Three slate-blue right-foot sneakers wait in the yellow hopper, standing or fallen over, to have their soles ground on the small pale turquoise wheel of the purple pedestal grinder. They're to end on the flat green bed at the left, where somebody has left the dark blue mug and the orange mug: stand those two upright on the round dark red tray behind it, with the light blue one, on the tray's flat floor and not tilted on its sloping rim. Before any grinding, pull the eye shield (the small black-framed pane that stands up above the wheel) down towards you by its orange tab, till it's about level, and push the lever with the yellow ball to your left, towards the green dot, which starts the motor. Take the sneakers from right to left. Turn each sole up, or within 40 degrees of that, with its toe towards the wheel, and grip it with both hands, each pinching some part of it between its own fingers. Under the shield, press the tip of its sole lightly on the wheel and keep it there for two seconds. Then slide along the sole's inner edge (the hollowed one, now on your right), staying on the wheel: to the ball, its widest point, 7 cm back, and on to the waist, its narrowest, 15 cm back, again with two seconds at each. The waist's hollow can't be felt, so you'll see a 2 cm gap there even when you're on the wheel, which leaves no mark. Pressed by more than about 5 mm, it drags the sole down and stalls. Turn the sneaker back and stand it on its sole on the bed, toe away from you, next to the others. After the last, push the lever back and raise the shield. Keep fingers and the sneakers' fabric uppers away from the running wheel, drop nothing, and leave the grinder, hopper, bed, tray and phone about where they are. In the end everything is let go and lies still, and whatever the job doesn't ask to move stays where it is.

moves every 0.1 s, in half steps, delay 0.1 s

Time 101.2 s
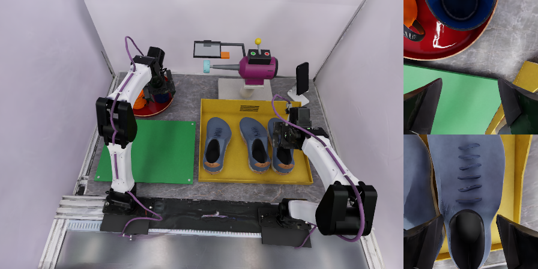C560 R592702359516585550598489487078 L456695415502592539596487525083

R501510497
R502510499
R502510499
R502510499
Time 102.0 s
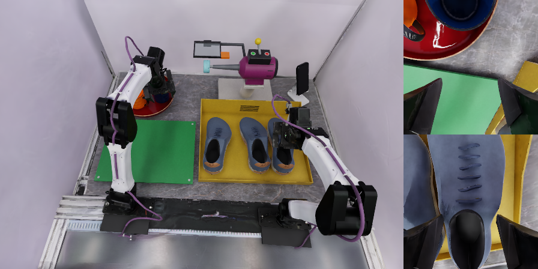C560 R592702359516585550598489487078 L456695415502592539596487525083

R502510499
R502510499
R502510499
R502510499
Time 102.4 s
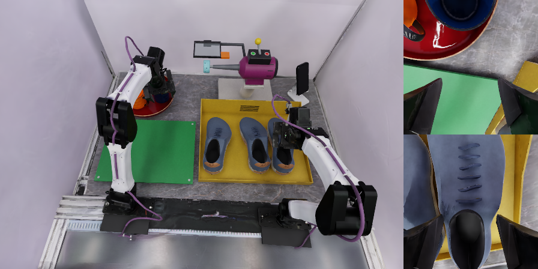C560 R592702359516585549598489487078 L456695415502592539596487525083

R502510499
R502508499
R502508499
R502508499
R502508499
R502510499
R502510499
R502510499
R502510499
R502510499
R502508499
R502508499
R502508499
R502508499
R502508499
R502508499
R502508499
R502508499
R502508499
R502508499
R502508499
R502510499
R502510499
R502508499
R502508499
R502508499
R502508499
R502508499
R502508499
R502508499
R502508499
R502508499
R502508499
R502508499
R502508499
R501502502494500501490
R500496507489500502490
R501492509483500503490
R500484512479500503490
R500480512477500504490
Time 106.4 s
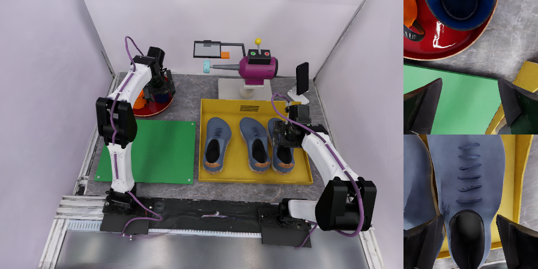C560 R592702360516587546598488487078 L456695415502592539596487525083

R500480507475500505490
R500476507474500506490
R500468507474502506490
R500470504482502506490
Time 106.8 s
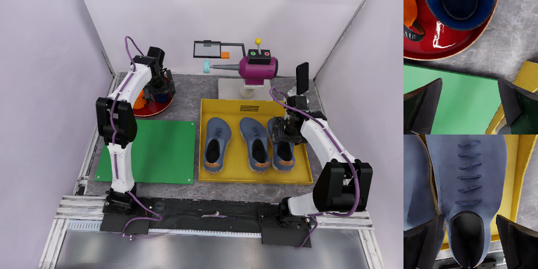C560 R592701362516593533599487489077 L456695415502592539596487525083

R499470503494500506490
R500472500501500506460
R498472501503500505460
R499472503503500505460
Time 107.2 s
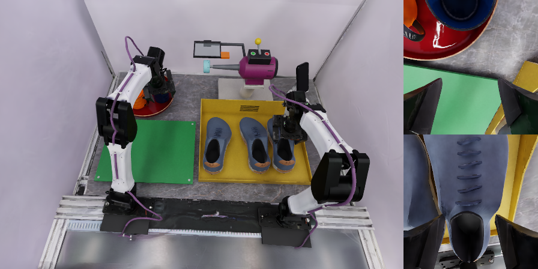C560 R592700362516595526599487490074 L456695415502592539596487525083

R499472503
R499476503
R503488505505500501460
R504492502503500501466
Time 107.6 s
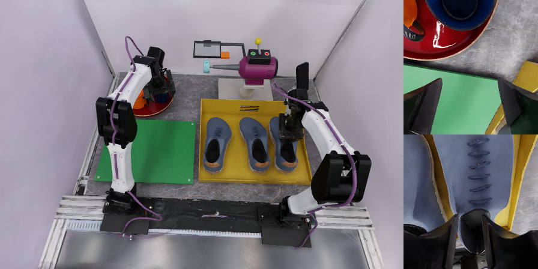C560 R591698362514595527599489489030 L456695415502592539596487525083

R499494503502498499473
R500500500500500500495
hold
hold
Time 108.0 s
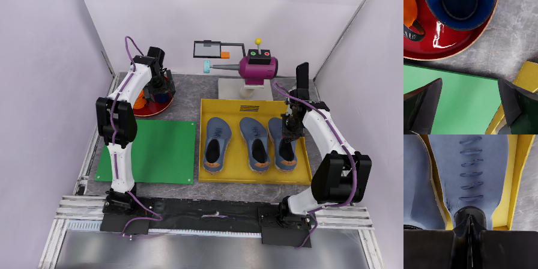C560 R592698362514595527599489488000 L456695415502592539596487525083

hold
hold
hold
hold
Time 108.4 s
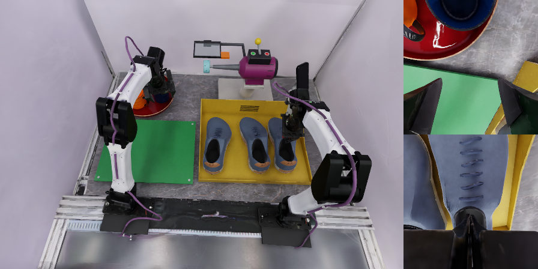C560 R592698362514595527599489488000 L456695415502592539596487525083

hold
hold
hold
hold
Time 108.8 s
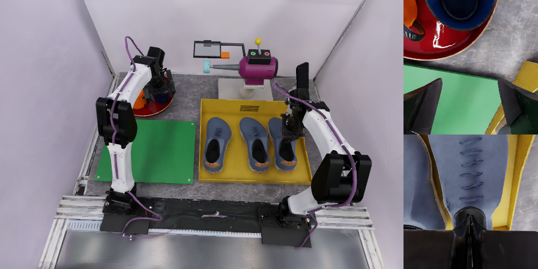C560 R592698362514595527599489488000 L456695415502592539596487525083

hold
hold
hold
hold
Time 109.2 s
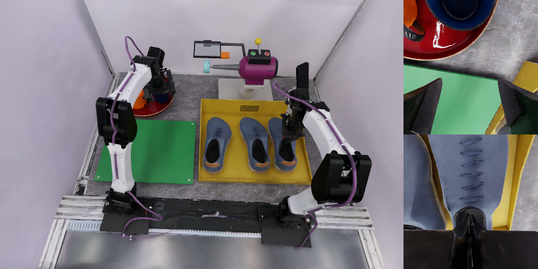C560 R592698362514595527599489488000 L456695415502592539596487525083

hold
hold
hold
hold
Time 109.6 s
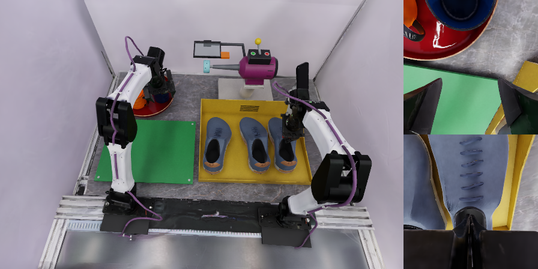C560 R592698362514595527599489488000 L456695415502592539596487525083

hold
hold
hold
hold
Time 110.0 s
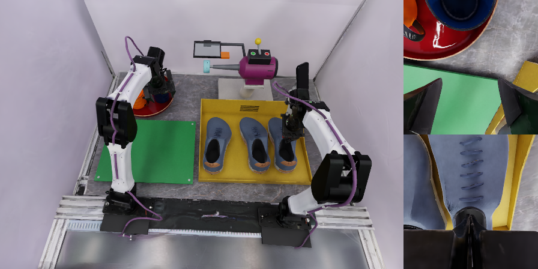C560 R592698362514595527599489488000 L456695415502592539596487525083

hold
hold
hold
hold
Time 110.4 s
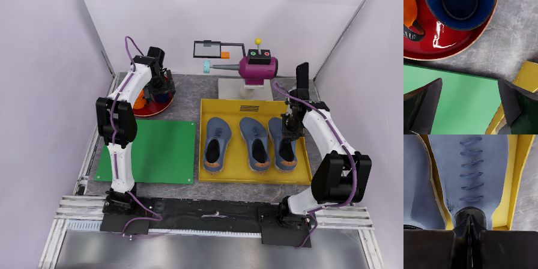C560 R592698362514595527599489488000 L456695415502592539596487525083

hold
hold
hold
hold
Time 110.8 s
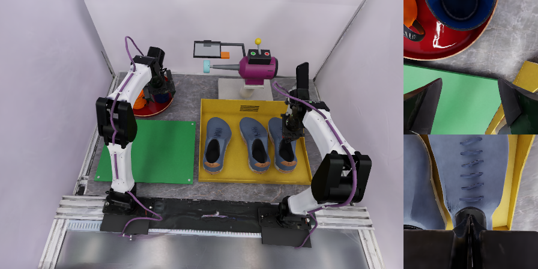C560 R592698362514595527599489488000 L456695415502592539596487525083

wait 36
R502494487516498500540
R501488474531496498540
R501478462546494499540
R503466470555492498540
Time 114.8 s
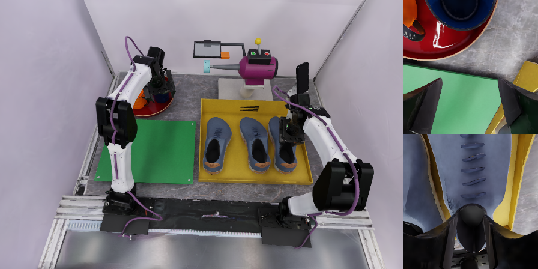C560 R592699357514594532599489488039 L456695415502592539596487525083

R505468481557492499540
R505474485555492498528
R504476484555490498506
R502472485556490497500
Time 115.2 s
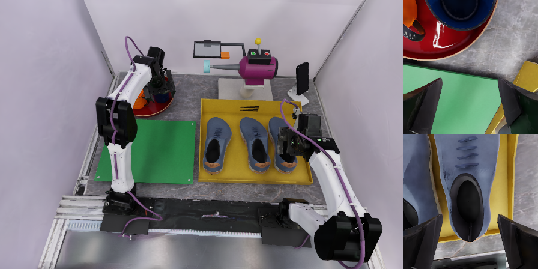C560 R593695349515582556599491487082 L456695415502592539596487525083

R502468485557490499500
R500468484556490497500
R499476491547488498500
R497484495540488497500
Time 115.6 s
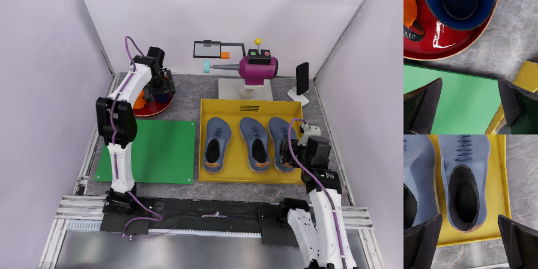C560 R594692344514562578599493487082 L456695415502592539596487525083

R496504509525490499500
R494514517516490500500
R494520525509492499500
R497522527509494499500
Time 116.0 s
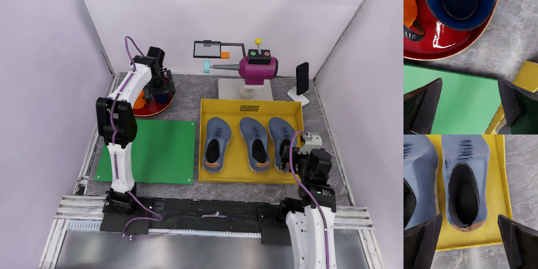C560 R594695342513553584599494489082 L456695415502592539596487525083

R500516528509496499500
R500514528511496498500
R499508526511496498500
R499508526508496498500
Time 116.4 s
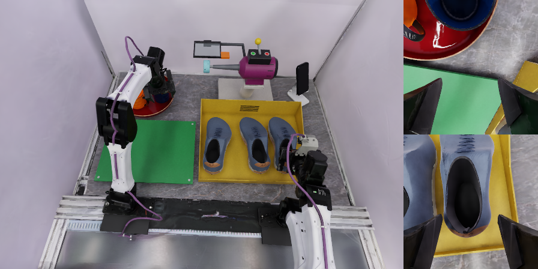C560 R594701344512553584599495489082 L456695415502592539596487525083

R499500522508496498500
R499500522508496498500
R501502521506496499500
R500506519506496499500
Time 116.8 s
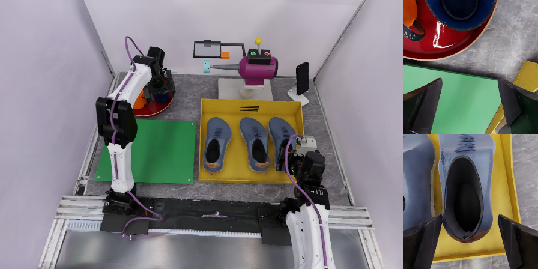C560 R594703345512552585599495489082 L456695415502592539596487525083

R501508518
R499508517505496497500
R500506519505496497500
R500500516
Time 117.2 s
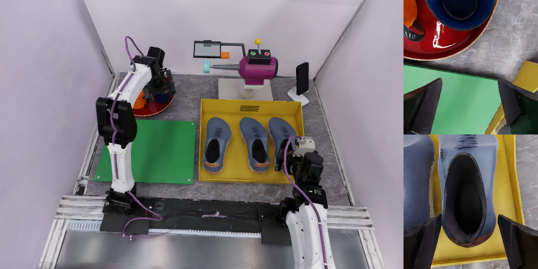C560 R594706346511551585599495490082 L456695415502592539596487525083

R502498515
R501496513
R501494513
R500494512
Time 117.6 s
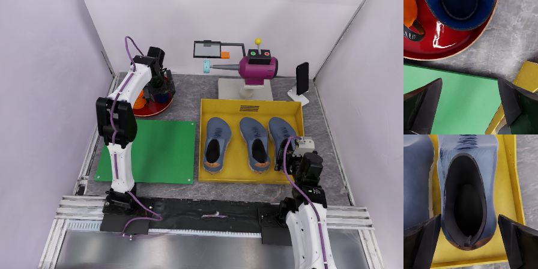C560 R594706346511551585599495490083 L456695415502592539596487525083

R500494512
R501494509503498498460
R501494509503500498460
R500494507503500501460
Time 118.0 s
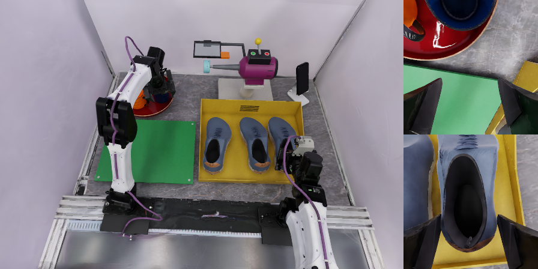C560 R594706347511551585599494490079 L456695415502592539596487525083

R500494504503500501460
R500494504503500501460
R499494503503500501460
R499494503
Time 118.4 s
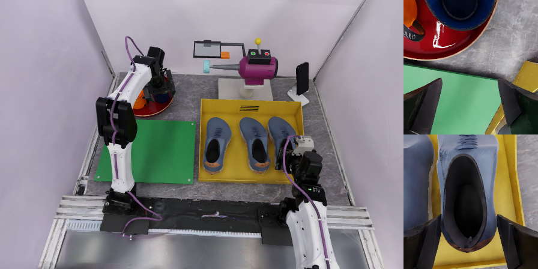C560 R594707347511551585599494490078 L456695415502592539596487525083

R499494503
R499494503
R499494503
R499494503
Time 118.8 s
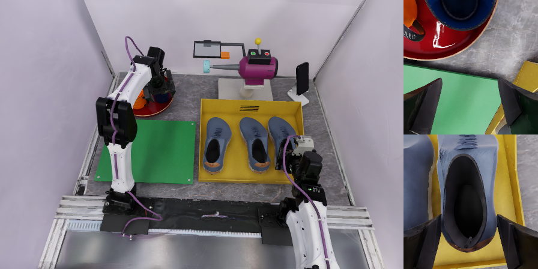C560 R594706347511551585599494490078 L456695415502592539596487525083

R499494503
R498494501
R499494503
R499494503
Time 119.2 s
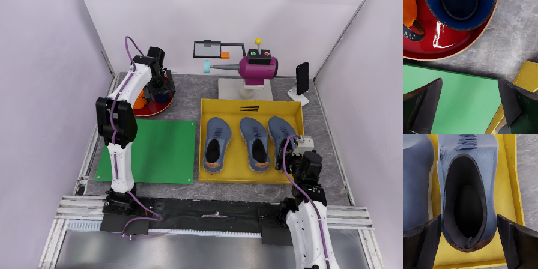C560 R594706347511551585599494490078 L456695415502592539596487525083

R498494501
R498494501
R498496501
R498496501
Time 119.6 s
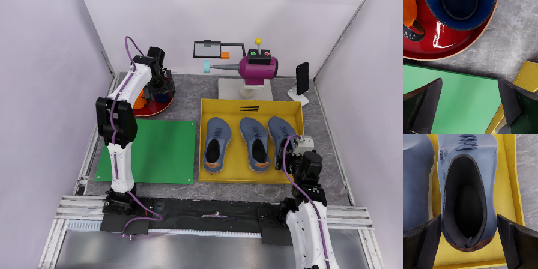C560 R594706348511550586599494491078 L456695415502592539596487525083

hold
hold
hold
hold
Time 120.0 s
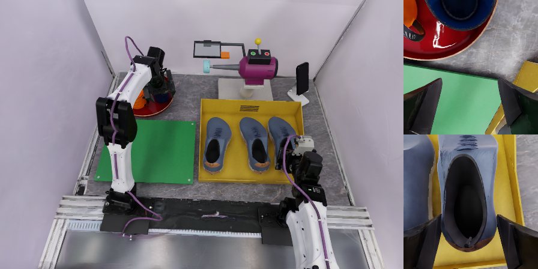C560 R594706348511550586599494491078 L456695415502592539596487525083

hold
hold
hold
hold
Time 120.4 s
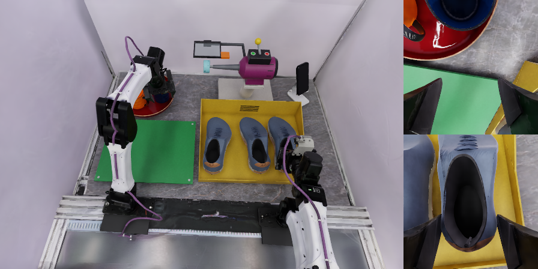C560 R594706348511550586599494491078 L456695415502592539596487525083

hold
hold
hold
hold
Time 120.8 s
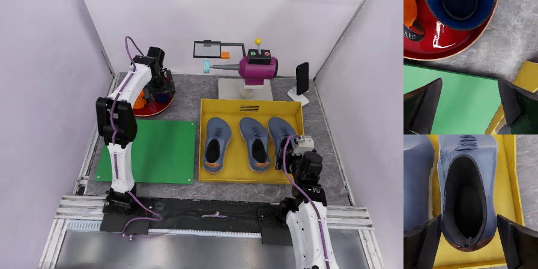C560 R594706348511550586599494491078 L456695415502592539596487525083

hold
hold
hold
hold
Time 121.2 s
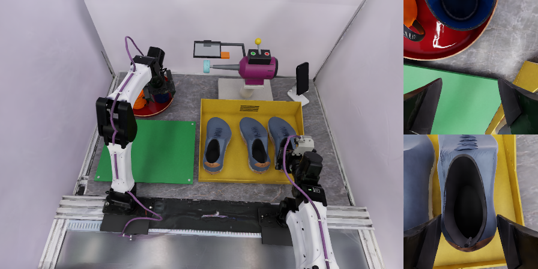C560 R594706348511550586599494491078 L456695415502592539596487525083

hold
hold
hold
hold
